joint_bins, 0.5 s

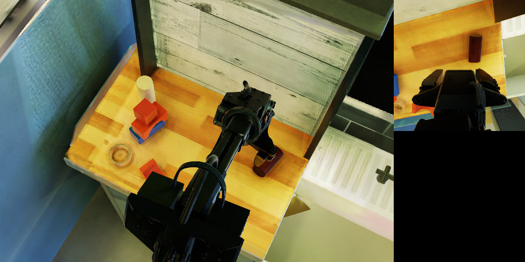R joints 6 30 4 1 52 17, 378 34 84, 4 -1 -100, -22 -98 0, 51. Camera 64 -42 843, 36 19 -91, 48 -88 0

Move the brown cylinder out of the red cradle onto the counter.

134 121 135 127 128 134 255
